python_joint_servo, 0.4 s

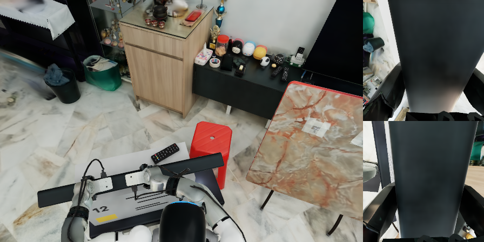R joints -99 17 76 46 29 48 38, 297 196 447, 35 36 -86, 84 29 46, 66. L joints -100 120 -117 -6 -10 10 -50, 225 402 453, 41 19 -89, -85 -29 -45, 66. Camera -144 6 1383, 63 4 -77, 8 -100 1
right.servo_j([-1.725, 0.289, 1.324, 0.810, 0.509, 0.840, 0.655])
right.gripper.move(0.066)
left.servo_j([-1.754, 2.087, -2.041, -0.109, -0.171, 0.174, -0.867])
left.gripper.move(0.066)

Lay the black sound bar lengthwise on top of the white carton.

right.servo_j([-1.747, 0.283, 1.304, 0.825, 0.496, 0.835, 0.649])
right.gripper.move(0.025)
left.servo_j([-1.746, 2.079, -2.011, -0.104, -0.170, 0.192, -0.847])
left.gripper.move(0.026)
